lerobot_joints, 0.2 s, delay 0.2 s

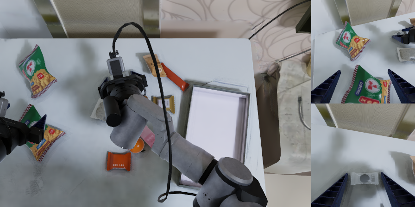R joints -62 -5 49 -57 -6 51 -38, 580 77 12, 75 22 -63, 28 -96 0, 74. L joints -2 29 22 -127 48 74 102, 431 309 120, 76 -24 -60, -30 -96 0, 103. Camera 133 -31 1027, 33 0 -94, 0 -100 0
{"right_j1.pos": -62.2, "right_j2.pos": -5.2, "right_j3.pos": 49.1, "right_j4.pos": -57.4, "right_j5.pos": -6.4, "right_j6.pos": 51.3, "right_j7.pos": -38.2, "right_grip.pos": 71, "left_j1.pos": -2.2, "left_j2.pos": 29.1, "left_j3.pos": 22.4, "left_j4.pos": -126.7, "left_j5.pos": 47.9, "left_j6.pos": 74.4, "left_j7.pos": 102.3, "left_grip.pos": 100}

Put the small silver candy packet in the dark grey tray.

{"right_j1.pos": -62.2, "right_j2.pos": -4.8, "right_j3.pos": 49.1, "right_j4.pos": -56.4, "right_j5.pos": -6.2, "right_j6.pos": 50.6, "right_j7.pos": -38.0, "right_grip.pos": 71, "left_j1.pos": -2.2, "left_j2.pos": 29.1, "left_j3.pos": 22.4, "left_j4.pos": -126.7, "left_j5.pos": 47.9, "left_j6.pos": 74.4, "left_j7.pos": 102.3, "left_grip.pos": 100}
